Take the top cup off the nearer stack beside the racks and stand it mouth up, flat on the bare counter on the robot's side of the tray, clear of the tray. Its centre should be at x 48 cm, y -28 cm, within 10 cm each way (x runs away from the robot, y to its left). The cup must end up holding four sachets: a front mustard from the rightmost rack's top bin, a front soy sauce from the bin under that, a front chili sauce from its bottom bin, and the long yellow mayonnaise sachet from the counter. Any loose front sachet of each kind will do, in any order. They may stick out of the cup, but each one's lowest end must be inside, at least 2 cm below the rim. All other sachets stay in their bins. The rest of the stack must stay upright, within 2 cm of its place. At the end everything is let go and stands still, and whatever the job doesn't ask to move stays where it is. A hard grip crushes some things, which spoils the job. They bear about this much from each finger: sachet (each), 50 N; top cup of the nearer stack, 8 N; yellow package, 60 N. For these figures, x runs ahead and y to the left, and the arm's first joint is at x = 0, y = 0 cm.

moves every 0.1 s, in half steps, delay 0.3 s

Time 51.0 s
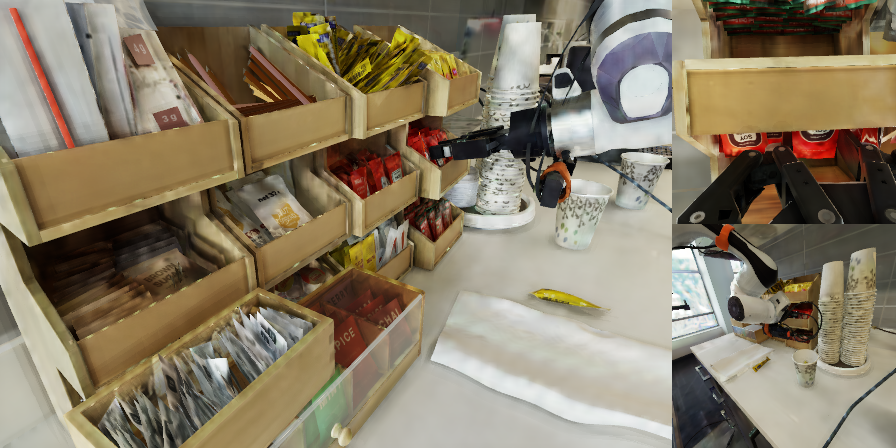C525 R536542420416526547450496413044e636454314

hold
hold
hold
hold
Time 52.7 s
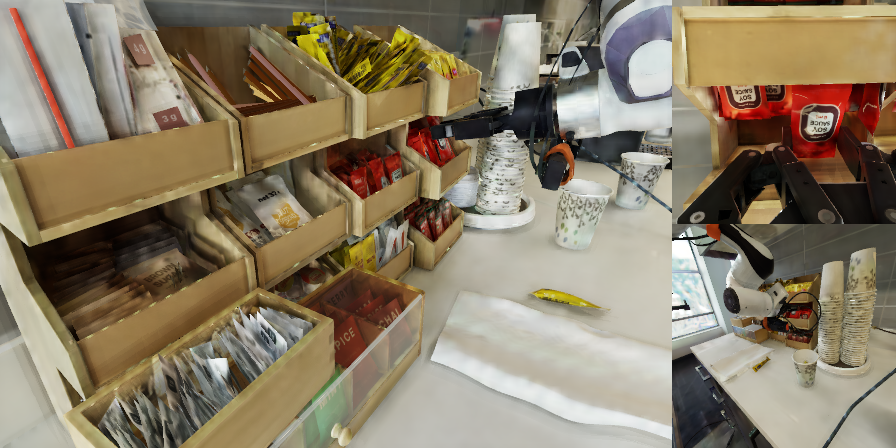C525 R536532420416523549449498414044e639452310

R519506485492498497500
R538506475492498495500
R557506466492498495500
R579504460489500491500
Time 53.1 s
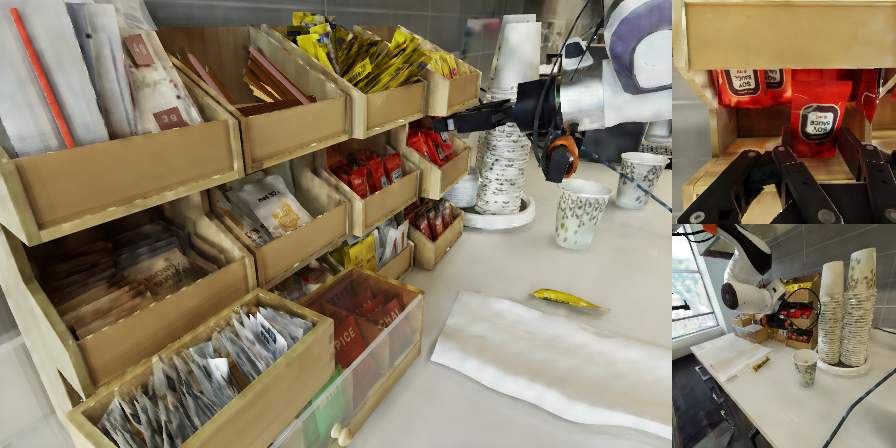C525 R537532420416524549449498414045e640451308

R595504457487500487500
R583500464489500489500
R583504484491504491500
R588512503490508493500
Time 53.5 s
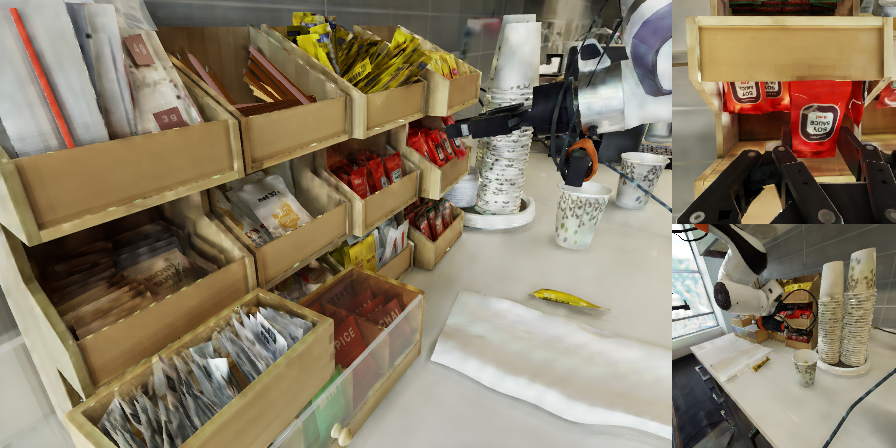C525 R544534416417528548450498414045e644450304

R597524517491512491500
R602528528489514491500
R602528530491514491500
R600526530491514491500
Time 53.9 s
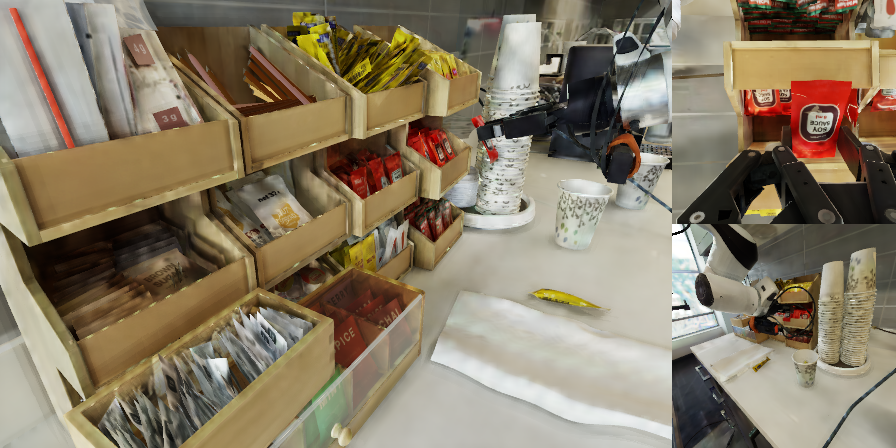C525 R558535415420533551446499416045e649448299

R600524528491516491500
R600524528491516491500
R598524527490514493500
R600524530490514493500
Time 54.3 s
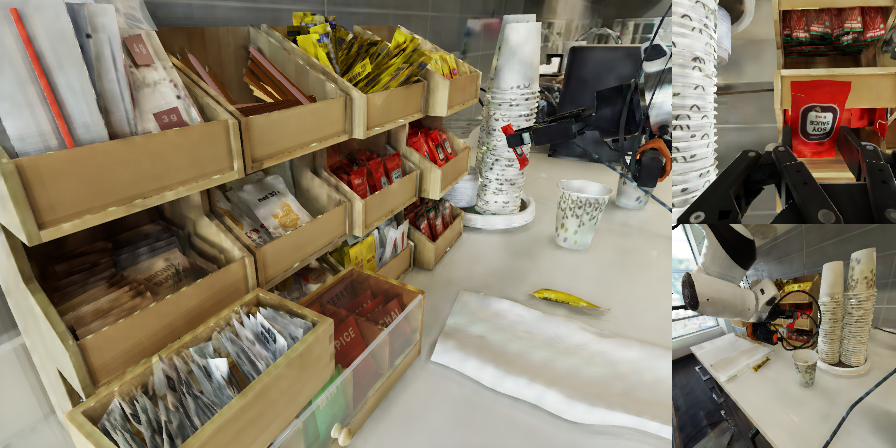C525 R570539420425537555440499420045e651448299

R600524530490514493500
R594522527490514493500
R571516519492512493500
R561514517492510495500
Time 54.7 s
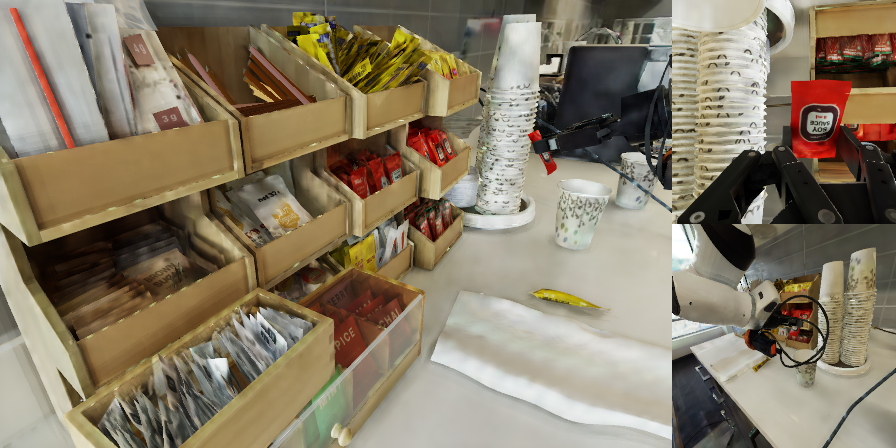C525 R584543424431540560435500424045e652448299

R553512514492508495500
R551512516492508495500
R547512516492508495500
R541510513492506495500
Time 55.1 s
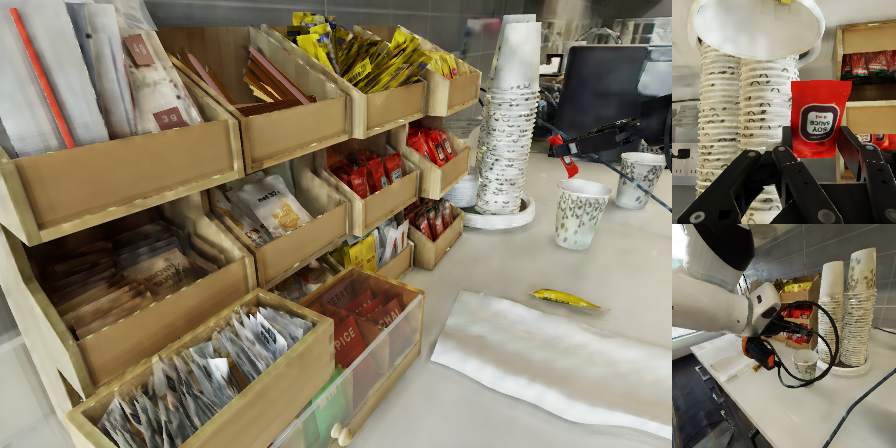C525 R593545427435543563431500428045e653448299

R535510511492504495500
R531510510492504497500
R531510510494504498500
R531510510494506498500
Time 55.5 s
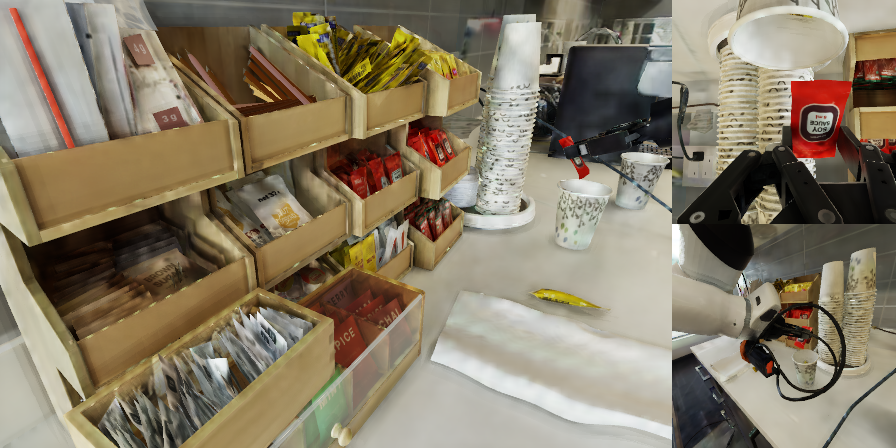C525 R598546428437544564429501430045e654448299

R531512512494504498500
R525510510494504498500
R519508509494502498500
R514508507494502498500
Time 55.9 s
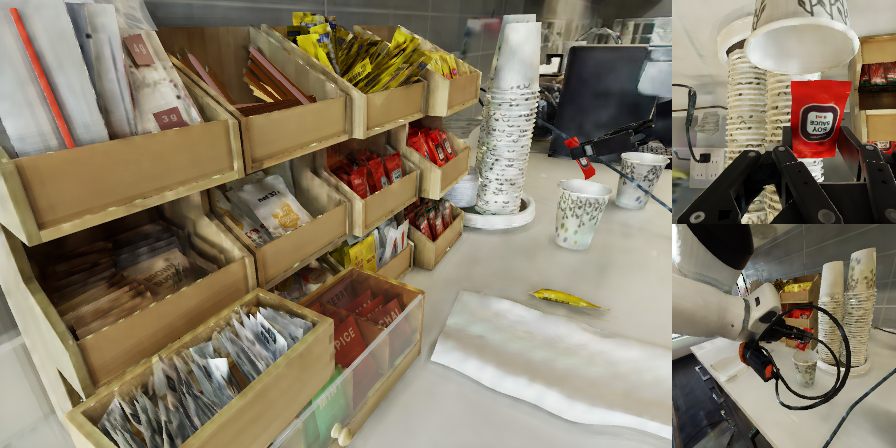C525 R601547429438545565428501431045e654448299

R512508507494502498500
R512508507494502498500
R512508507494502498500
R510506507
R506504506
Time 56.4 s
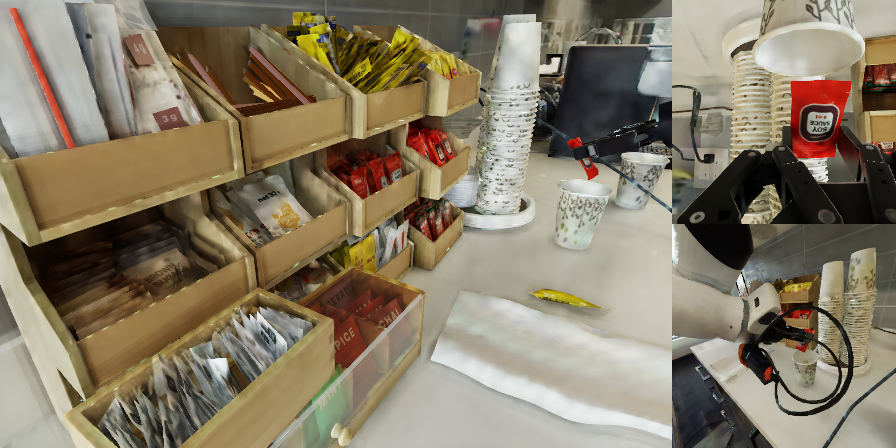C525 R602547429439545565427501431045e654448299

R502504506
R500502506
R498502506
R498500506
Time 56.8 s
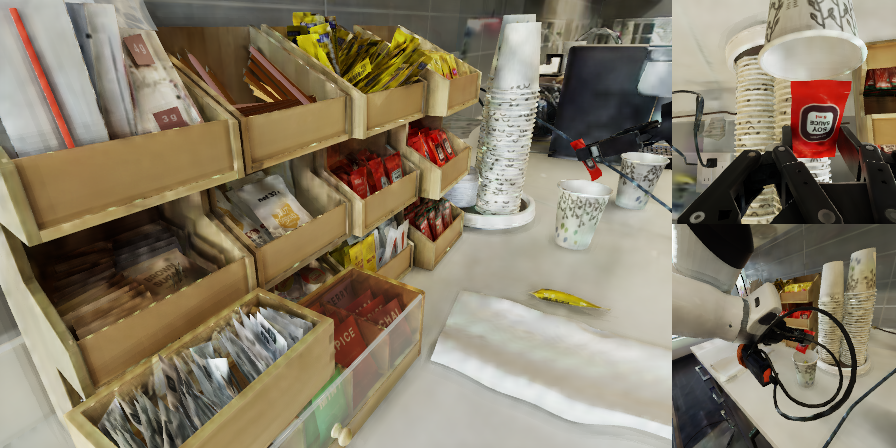C525 R604547429440547564427500432045e654448299

R498500506
R498498504
hold
hold
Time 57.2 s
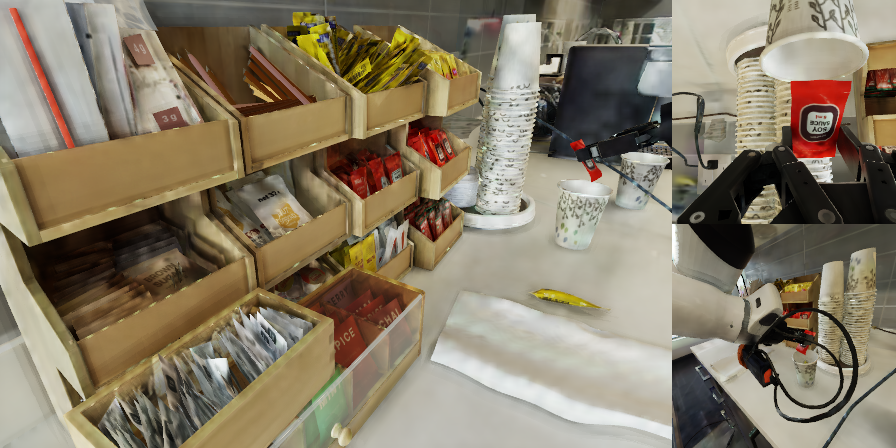C525 R604548430440547564427499432045e654448300

hold
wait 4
R502522498
R504540496
R504554494
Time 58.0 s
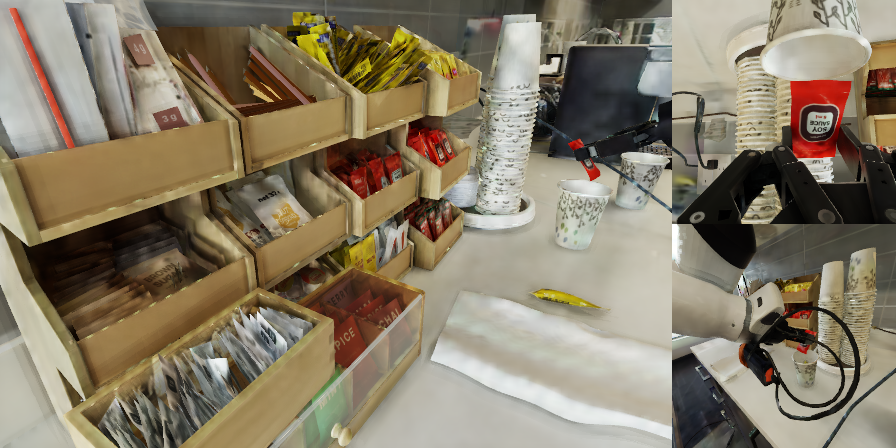C525 R604548430440547564427500432045e653448301

R502548494
R500542494
R500534494506498502500
R500526494508498503500
R500522494508498503500
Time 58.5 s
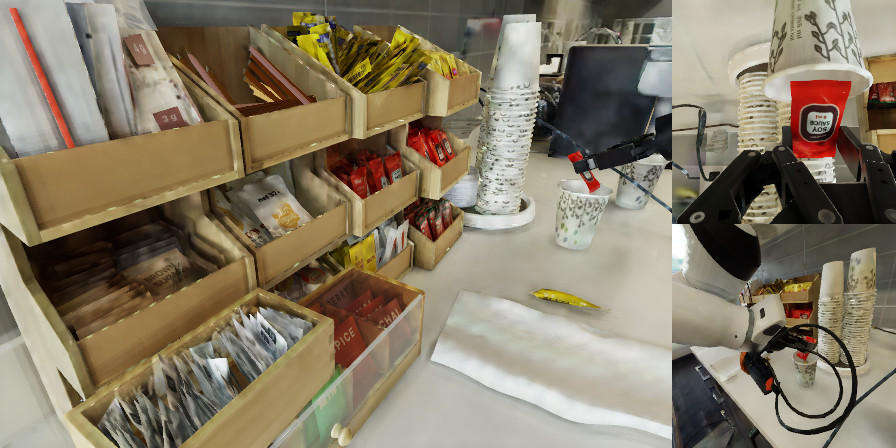C525 R604556430441550564426498433045e652449304

R500516494508498503500
R502516494508498503500
R502516494508498503500
R502514494508498501500
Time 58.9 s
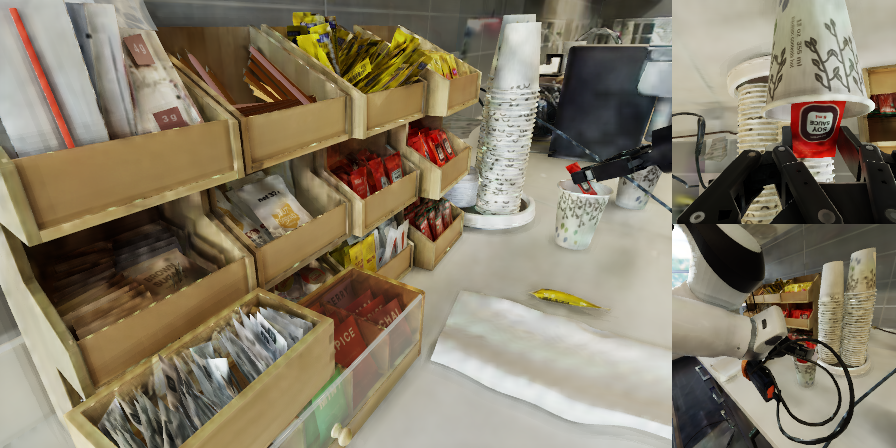C525 R604559430440549563426498432045e651449307

R502510494506498500500
R502506496506498502500
R500502496508498503507
R500500496508498503507
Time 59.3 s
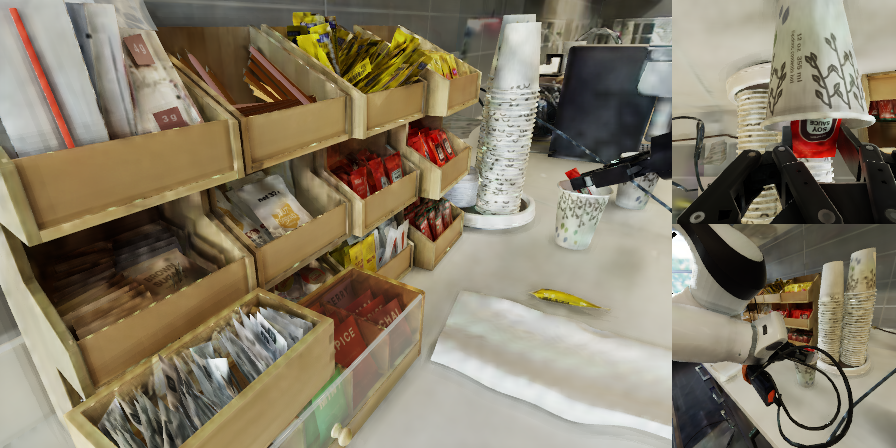C525 R604562429440550563427498432045e650450308

R502498496508500503506
R502498496508500503500
R502498496508500503500
R502498496506498500500
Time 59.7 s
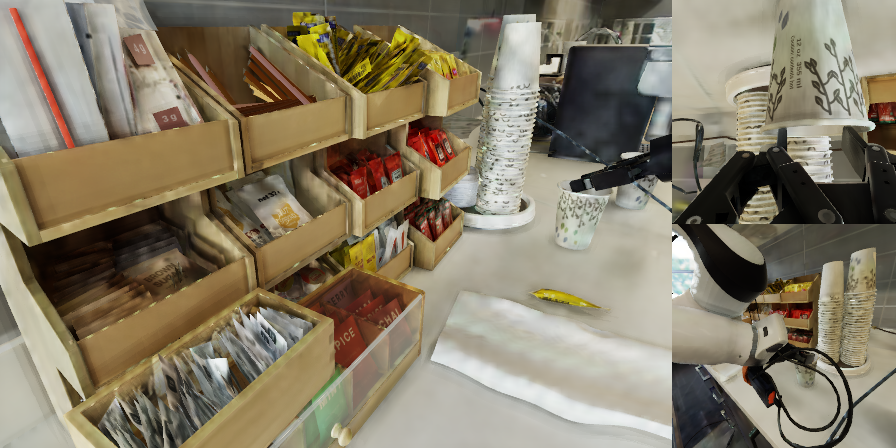C525 R604562429440550563427498432052e650450308

R504498496
R504496498
R500496498
R498496498
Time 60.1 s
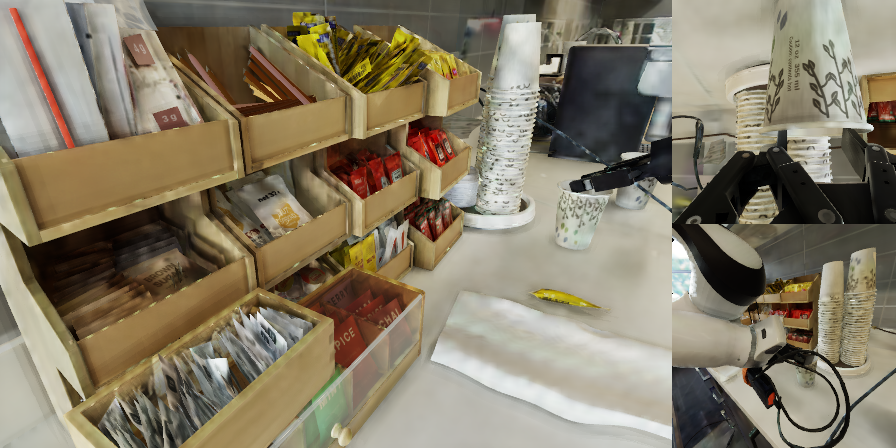C525 R605562429440548564427499432052e650450308

R498496498
R498496498
R498496498
R498496498
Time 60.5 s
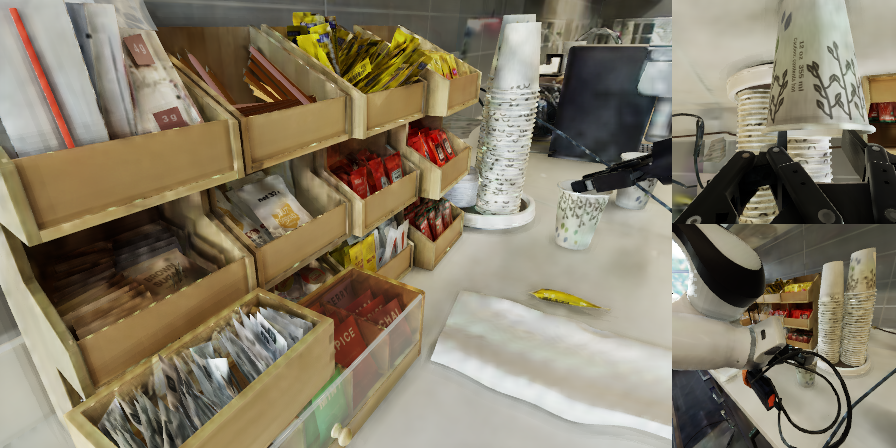C525 R605562429440547564427500432052e650450308

R498496498
R498496498
R498498498
hold
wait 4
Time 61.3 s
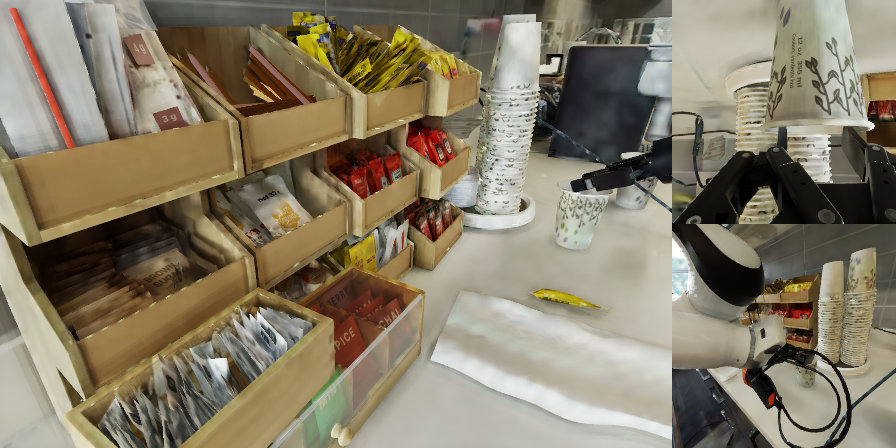C525 R604561429439547564427500431052e651450308

R504474496
R509446493
R501416480500500500487
R494396469498498500487
R449430452498492498489
R410472439498488498500
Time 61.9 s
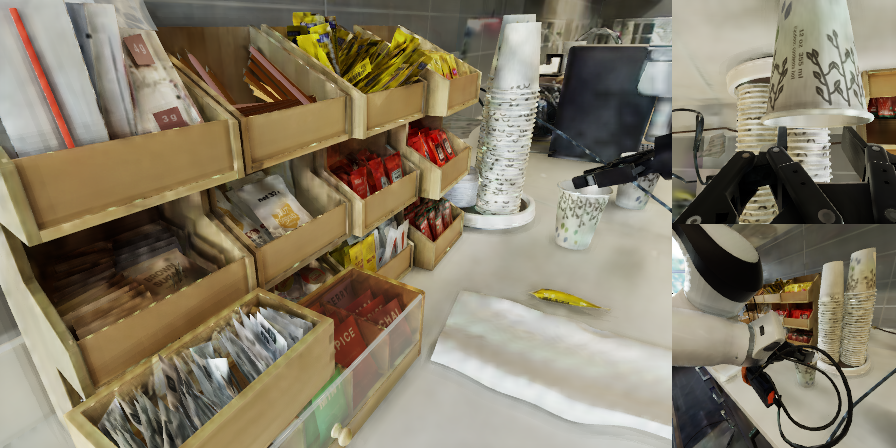C525 R605557429439547564427501431049e652449304

R377514433498484496500
R365542434496484494500
R362550442499484492500
R364554448501484490500
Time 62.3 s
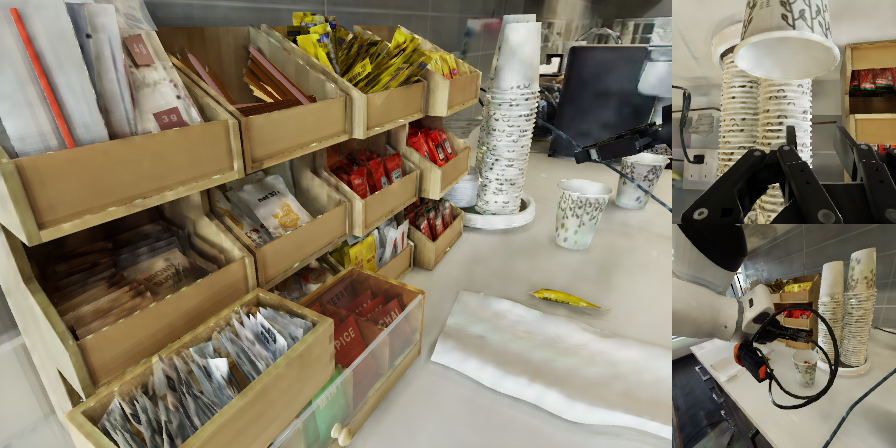C525 R595547422436545562431501428038e654448297

R365556456501484488500
R362554462501484488500
R372550472501486490500
R379548479501486490500
